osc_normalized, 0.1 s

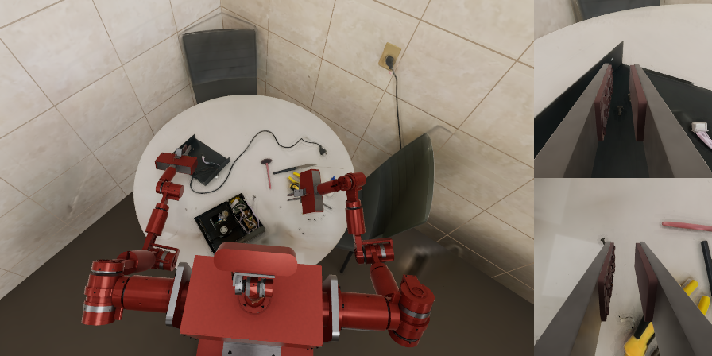R 469 -102 89, 19 53 -82, 94 14 31, 14. L 708 391 56, 92 -9 -37, -10 -100 0, 12. Camera -119 -17 1225, 51 2 -86, 7 -100 3

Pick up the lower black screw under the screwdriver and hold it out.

[0.000, 0.000, 0.000, 0.000, 0.000, 0.000, 0.70, -0.005, 0.000, -0.017, 0.000, 0.005, 0.000, 0.77]
